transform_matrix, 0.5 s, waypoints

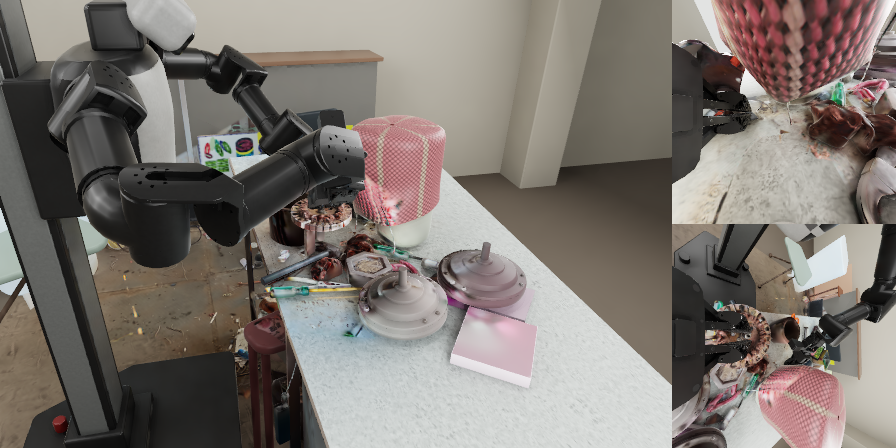R 400 -129 224, 1 76 -65, 100 -1 -1, 12. L 593 175 16, 68 -19 -71, -69 17 -70, 0. Camera 197 -1088 720, 21 85 -49, 97 -23 2
right matrix: 0.014 1.000 0.007 0.400 0.648 -0.014 0.761 -0.129 0.761 -0.006 -0.649 0.224; gripper: 0.012
left matrix: -0.252 -0.693 0.676 0.593 -0.968 0.165 -0.191 0.175 0.021 -0.702 -0.712 0.016; gripper: 0.000

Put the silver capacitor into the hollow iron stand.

right matrix: 0.010 1.000 0.008 0.401 0.644 -0.013 0.765 -0.129 0.765 -0.002 -0.644 0.224; gripper: 0.000
left matrix: -0.354 -0.722 0.595 0.551 -0.935 0.258 -0.243 0.178 0.022 -0.643 -0.766 0.014
